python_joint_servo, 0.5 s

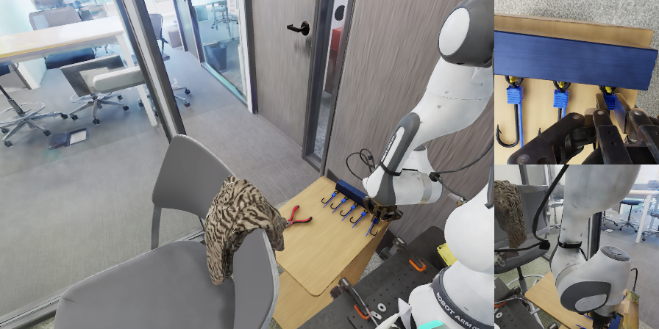R joints -39 35 1 -154 -5 187 -136, 288 -200 39, 0 5 -100, -98 -21 -1, 15. Camera 70 435 840, 65 -35 -67, -54 -83 -9
arm.servo_j([-0.676, 0.605, 0.012, -2.683, -0.083, 3.261, -2.377])
arm.gripper.move(0.015)

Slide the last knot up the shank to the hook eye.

arm.servo_j([-0.677, 0.610, 0.011, -2.679, -0.085, 3.261, -2.377])
arm.gripper.move(0.031)
